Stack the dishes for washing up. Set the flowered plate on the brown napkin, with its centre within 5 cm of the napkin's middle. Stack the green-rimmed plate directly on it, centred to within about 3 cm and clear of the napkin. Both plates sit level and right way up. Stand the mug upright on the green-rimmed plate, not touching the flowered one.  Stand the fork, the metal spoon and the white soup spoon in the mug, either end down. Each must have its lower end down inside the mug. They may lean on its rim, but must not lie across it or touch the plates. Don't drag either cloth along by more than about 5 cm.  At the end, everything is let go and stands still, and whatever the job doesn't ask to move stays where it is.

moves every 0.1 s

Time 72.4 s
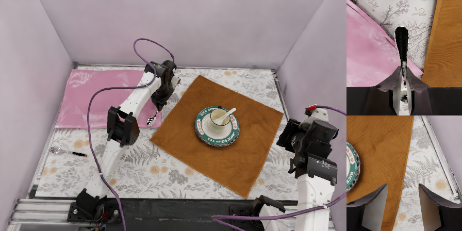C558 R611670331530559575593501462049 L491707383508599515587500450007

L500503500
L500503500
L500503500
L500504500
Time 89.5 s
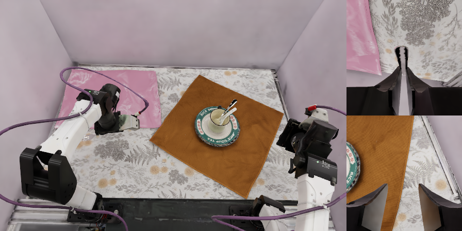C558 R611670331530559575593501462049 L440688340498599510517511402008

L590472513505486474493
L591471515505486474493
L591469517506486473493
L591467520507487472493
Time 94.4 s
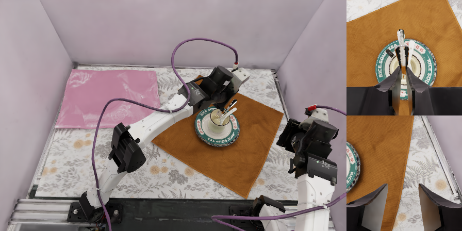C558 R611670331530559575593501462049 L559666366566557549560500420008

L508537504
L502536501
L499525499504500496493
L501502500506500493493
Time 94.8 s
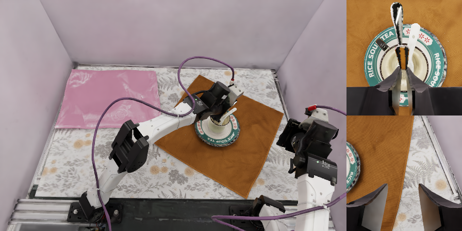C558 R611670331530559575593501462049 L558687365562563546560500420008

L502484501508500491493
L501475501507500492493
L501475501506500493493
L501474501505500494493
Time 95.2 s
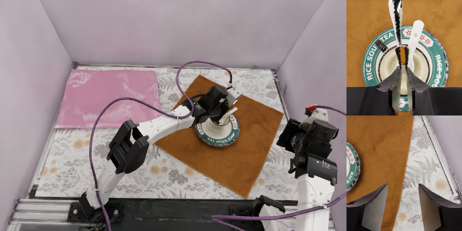C558 R611670331530559575593501462049 L559688366564560547560500420008

L501475500505500494493
L500475500505500495527
L500476500504500495527
L500477500504500495523
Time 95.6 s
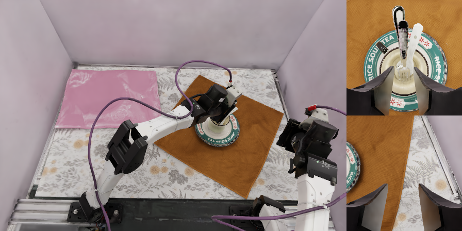C558 R611670331530559575593501462049 L559684366566557549560500420033

L500483500503500497500
L499495499
L499505499
L499511499
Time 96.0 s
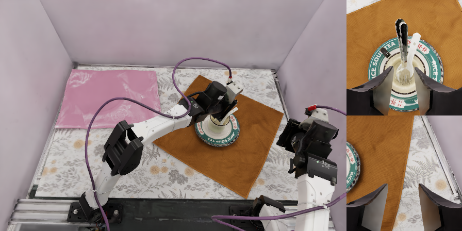C558 R611670331530559575593501462049 L559679366568553551560500420034

L492504493
L485498488
L476489481
L472472478
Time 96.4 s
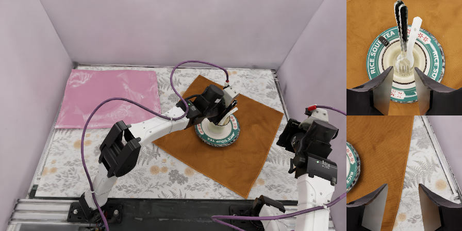C558 R611670331530559575593501462049 L554682362566557549560500420034

L467462474502500498507
L463462472502500498507
L455467466501500499518
L450472462500500500514
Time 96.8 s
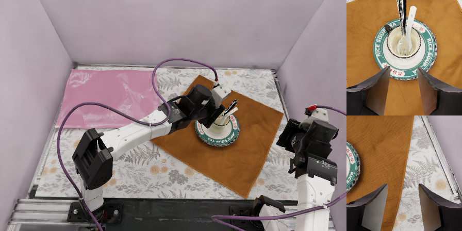C558 R611670331530559575593501462049 L542669353568553551560500420048

L451477462499500501519
L454479465498500502510
L463486472498500503512
L468496476497500504506
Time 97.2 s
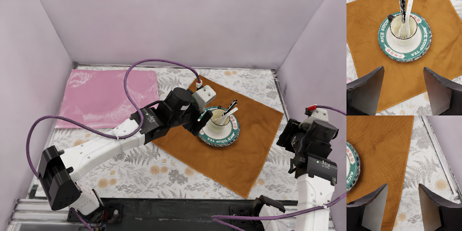C558 R611670331530559575593501462049 L529657342569550552560500420065

L477506483496500505506
L482510488495500505500
L490511494496500505500
L494512496496500505500
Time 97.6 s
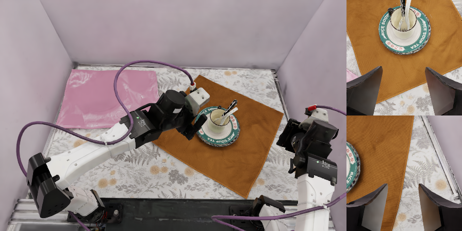C558 R611670331530559575593501462049 L524656339569551552560500420069

L496512497497500504500
L496511498497500504500
L496510499497500503500
L497508499497500503500
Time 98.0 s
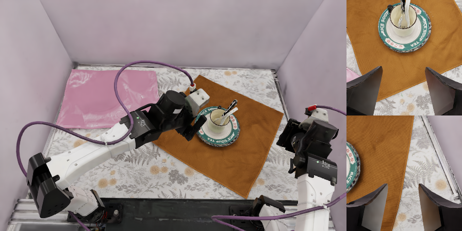C558 R611670331530559575593501462049 L524657338568553551560500420069

L498507499498500502500
L499506499
L500504500
L500504501
L501503500
L501503500
L501502500
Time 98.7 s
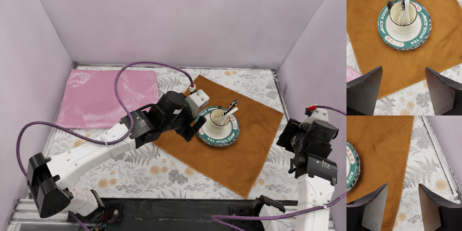C558 R611670331530559575593501462049 L523658338567554550560500420069

L500502501
hold
hold
hold
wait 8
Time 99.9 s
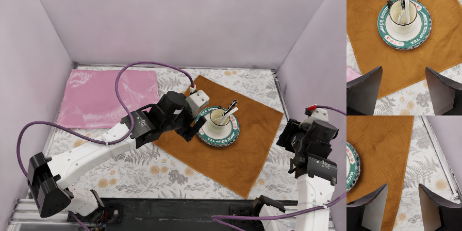C558 R611670331530559575593501462049 L523659338567555550560500420069

hold
hold
hold
hold
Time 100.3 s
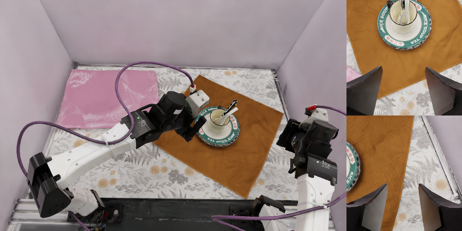C558 R611670331530559575593501462049 L523659338567555550560500420069

hold
hold
hold
hold
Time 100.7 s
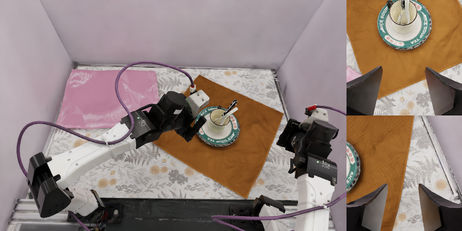C558 R611670331530559575593501462049 L523659338567555550560500420069

done
